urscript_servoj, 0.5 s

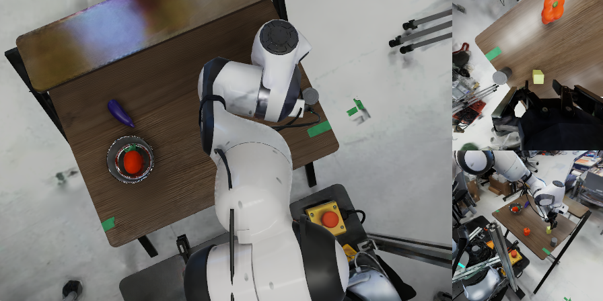R joints 9 44 -27 -102 28 140 -7, 624 -180 91, 0 0 -100, 45 90 0, 64. Camera 370 19 1317, 12 -5 -99, -37 -93 0
servoj([0.1505, 0.7626, -0.4698, -1.7735, 0.4827, 2.4350, -0.1159])
rq_move(69)

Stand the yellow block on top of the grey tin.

servoj([0.1279, 0.8265, -0.4422, -1.7448, 0.5105, 2.4707, -0.1169])
rq_move(92)
